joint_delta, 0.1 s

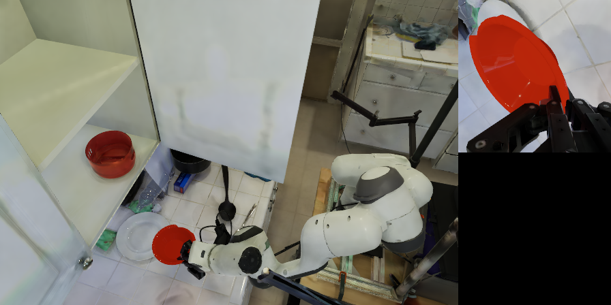R joints -73 -51 116 -124 7 171 3, 534 408 136, 71 -11 -69, -56 51 -66, 3. Camera 229 827 1214, 21 -64 -74, -95 -31 0

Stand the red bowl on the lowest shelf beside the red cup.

R504519496495492483486497
